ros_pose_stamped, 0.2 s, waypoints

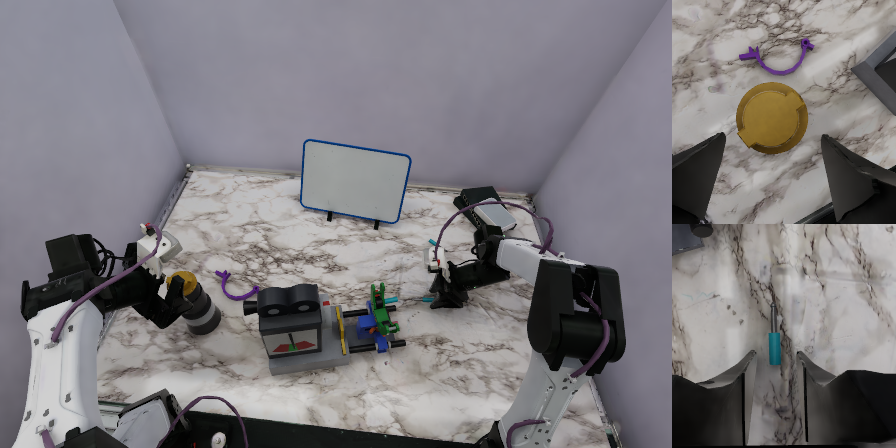R 355 -224 27, 1 71 -71, 100 0 1, 36. L 230 342 172, 67 -39 -64, -51 -86 0, 87. Camera -77 5 810, 63 4 -78, 9 -100 3
right_pose: {position: {x: 0.3554, y: -0.2242, z: 0.0275}, orientation: {x: -0.654, y: -0.653, z: -0.275, w: 0.267}}
right_gripper: {position: 0.0364}
left_pose: {position: {x: 0.2302, y: 0.3416, z: 0.1724}, orientation: {x: 0.873, y: -0.239, z: 0.411, w: 0.110}}
left_gripper: {position: 0.0867}

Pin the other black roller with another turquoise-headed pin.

right_pose: {position: {x: 0.3522, y: -0.2200, z: 0.0178}, orientation: {x: -0.649, y: -0.659, z: -0.268, w: 0.269}}
right_gripper: {position: 0.0365}
left_pose: {position: {x: 0.2302, y: 0.3415, z: 0.1724}, orientation: {x: 0.873, y: -0.241, z: 0.408, w: 0.112}}
left_gripper: {position: 0.0866}
